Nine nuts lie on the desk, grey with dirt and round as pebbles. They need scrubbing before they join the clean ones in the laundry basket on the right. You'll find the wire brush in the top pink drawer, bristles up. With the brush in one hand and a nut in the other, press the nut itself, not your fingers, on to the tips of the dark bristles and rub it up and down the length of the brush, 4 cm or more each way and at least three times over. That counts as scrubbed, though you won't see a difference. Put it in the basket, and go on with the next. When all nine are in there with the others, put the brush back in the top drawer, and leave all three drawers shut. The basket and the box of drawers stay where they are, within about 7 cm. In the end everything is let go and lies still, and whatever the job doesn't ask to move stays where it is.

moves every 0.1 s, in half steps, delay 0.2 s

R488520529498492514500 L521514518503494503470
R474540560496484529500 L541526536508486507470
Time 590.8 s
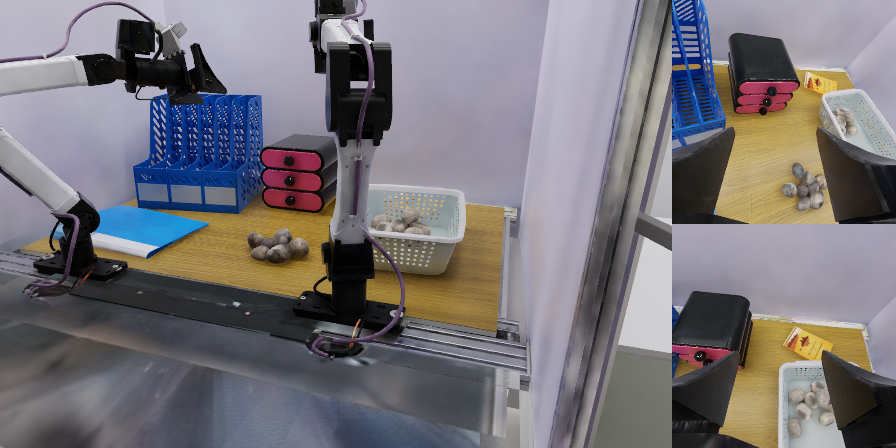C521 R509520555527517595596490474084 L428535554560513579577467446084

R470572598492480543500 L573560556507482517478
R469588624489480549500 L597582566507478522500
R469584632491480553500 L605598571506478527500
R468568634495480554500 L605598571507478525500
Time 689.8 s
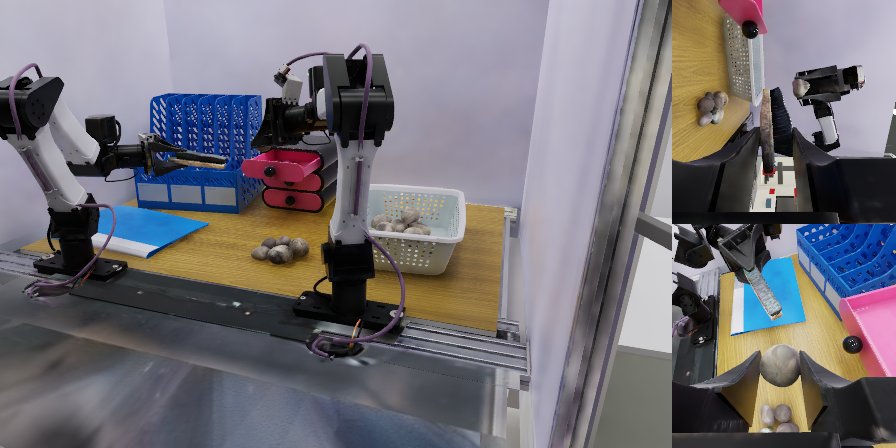C521 R458561535415523547551518584038 L411572546596502529502400501032

R668556421448540462490 L501504498
R666534425455540461490 L501504496
R668526429460540460490 L501506496
R667524431460538460490 L500504497
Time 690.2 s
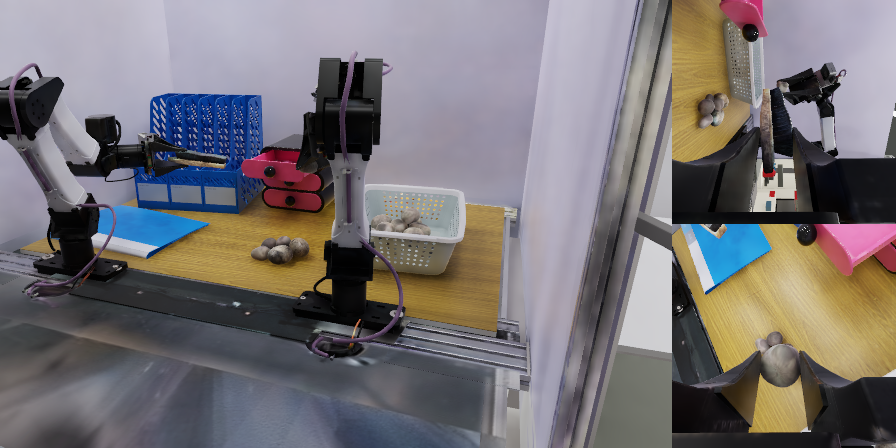C521 R485572525435552555574529561038 L411572547595502531502400501032

R673528436459540459490
R676534441456542459490
R681544451457546457490
R683548458462548456490
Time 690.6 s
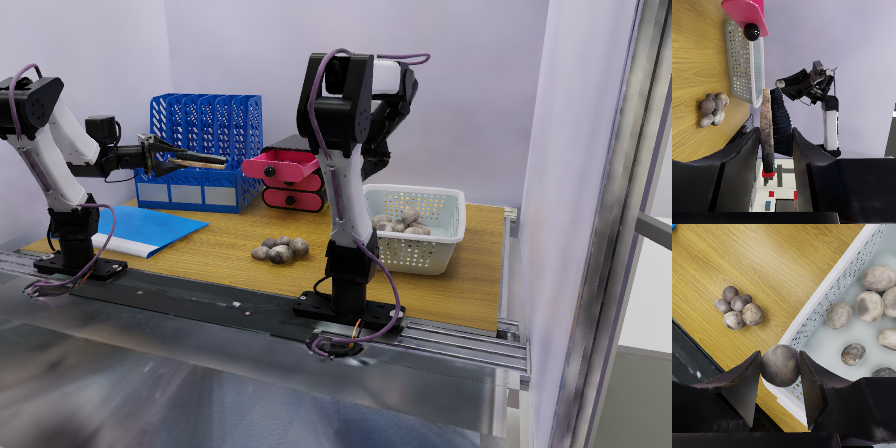C521 R512576516460573555591524535038 L411572547595502531502400501032

R657570475472546459490
R633588494480544462490
R588612508489536467490
R556632515491532474490
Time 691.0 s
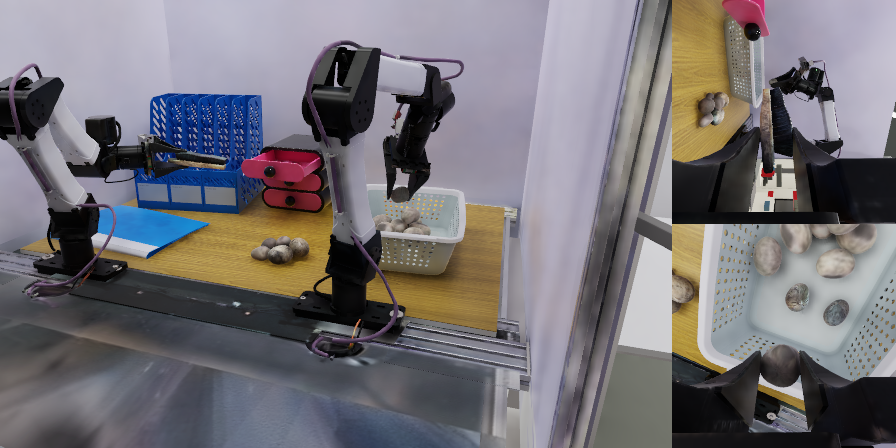C521 R536586510485589544599512508038 L411572547595502531502400502032

R535628515494526479490
R525616520497522482490
R517584517499514486490
R511562512499510492490
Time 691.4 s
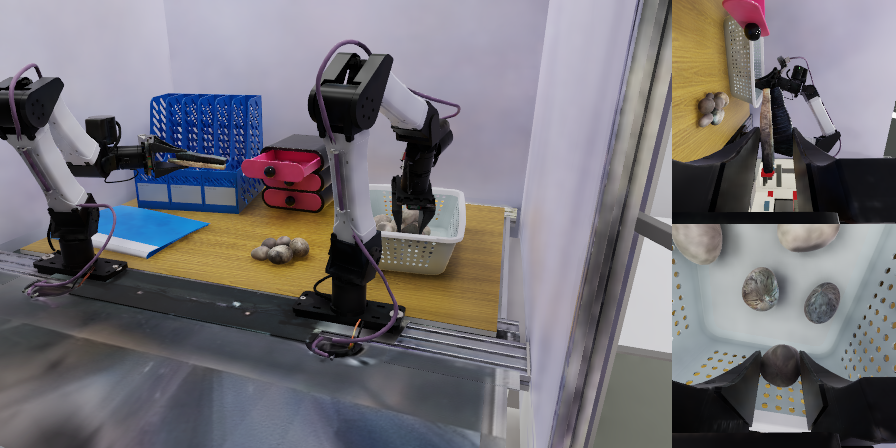C521 R540607506497594534600505495038 L411572547595502531502400502032

R511530515504508493490
R511512515505506494490
R512502516507506495490
R512500513507504495490
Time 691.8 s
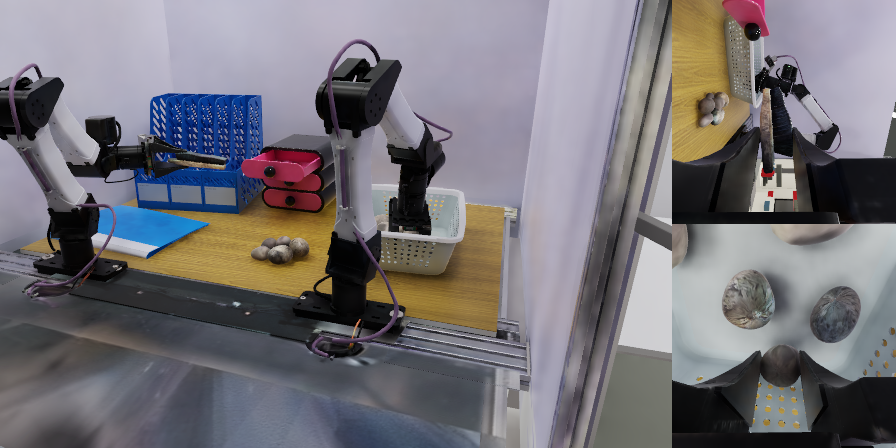C521 R540617506500595530600502492038 L411572547595502531502400502032

R511500512505504497490
R509500511504504495490
R508502507
R505502504
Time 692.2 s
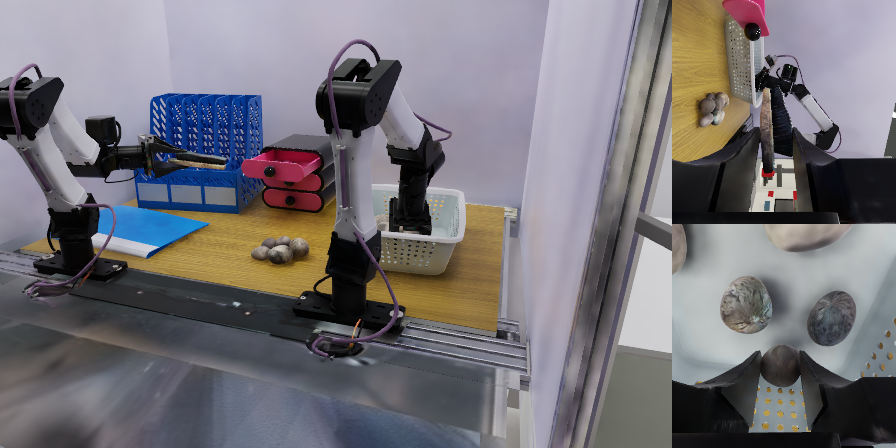C521 R540617507502595531600501491038 L411572547595502531502400502032

hold
hold
hold
hold
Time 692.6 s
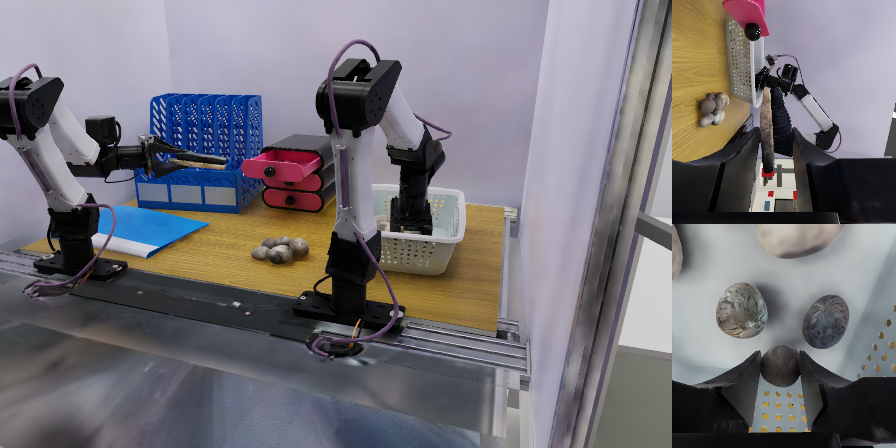C521 R541617507504594533599500490038 L411572547595502531502400502032

hold
R498500499499498502514
R498500499499500502514
R498500499500500500514
hold
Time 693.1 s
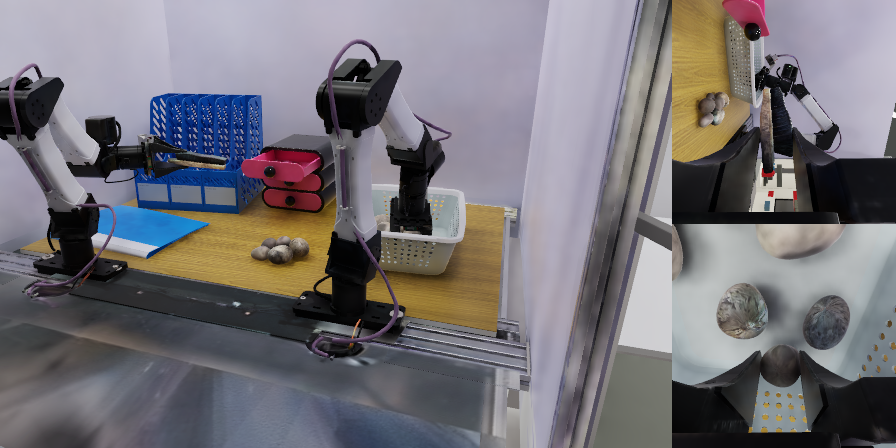C521 R541617507503594533599500490038 L411572547595502531502400502032

hold
hold
hold
R486466485499482507500
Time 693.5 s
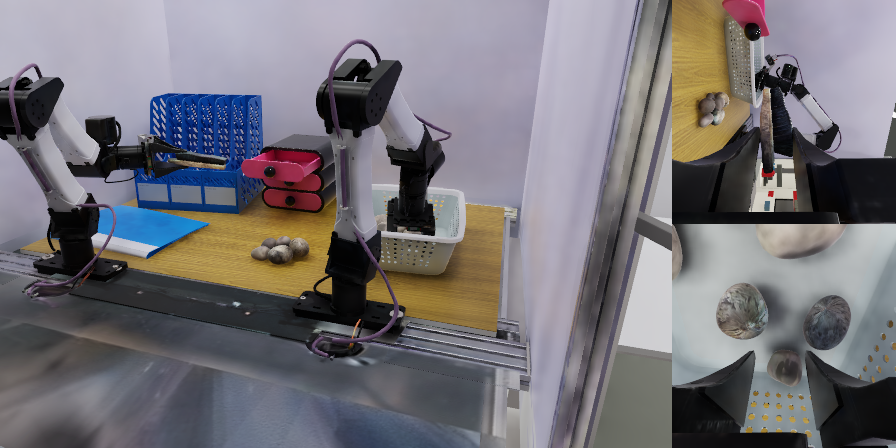C521 R541617507503595532599500490051 L411572547595502531502400502032

R471434472497466513500
R470382474504452514500
R477336490516444512500
R474320509529444507500
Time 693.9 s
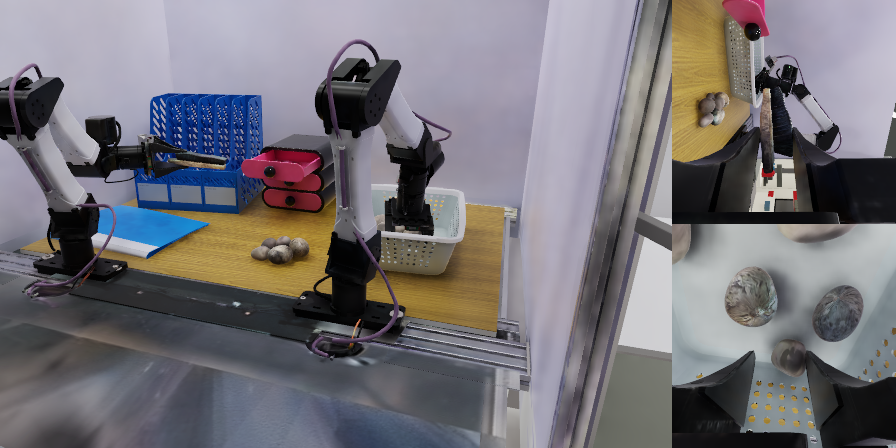C521 R539615505498596529600503497051 L411572547595502531502400502032

R458326514531442504500
R411380520529444504500
R376426527530448502500
R340470531526450504500
